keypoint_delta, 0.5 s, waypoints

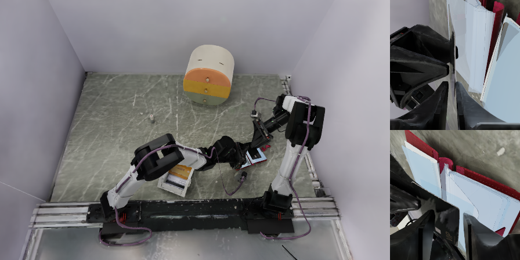R 306 892 459, -73 62 -29, 58 78 22, 31. L 267 879 435, 91 38 20, -35 92 -15, 7. Camera 938, 4 86 51, 100 -4 0

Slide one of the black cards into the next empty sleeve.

R501502500501503503495496501 L513494503468549488485546494
